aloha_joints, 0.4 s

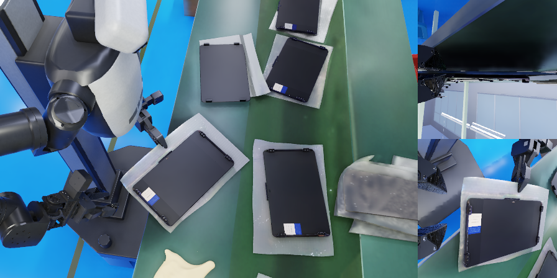R joints 118 -40 -36 -141 -5 -15 14, 31 -247 128, 38 53 -76, 81 -58 0, 47. L joints 49 27 -28 -104 83 -2 -35, 138 23 40, 75 -65 -15, 12 -9 99, 3. Camera 404 -660 1242, -7 52 -85, 99 14 0
[0.855, 0.465, -0.484, -1.820, 1.440, -0.041, -0.607, 0.04, 2.057, -0.702, -0.621, -2.458, -0.093, -0.269, 0.239, 0.51]

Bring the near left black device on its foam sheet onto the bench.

[0.871, 0.495, -0.476, -1.883, 1.453, -0.019, -0.511, 0.18, 2.058, -0.700, -0.621, -2.456, -0.092, -0.272, 0.238, 0.50]
